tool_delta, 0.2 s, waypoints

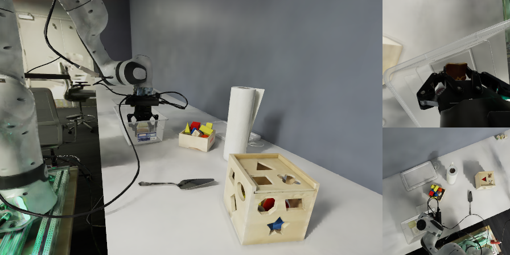R -210 321 839, 0 99 -11, -99 -2 -12, 62. Camera 350, 1 31 95, 100 -5 0

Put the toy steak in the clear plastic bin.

R503497511502501500460
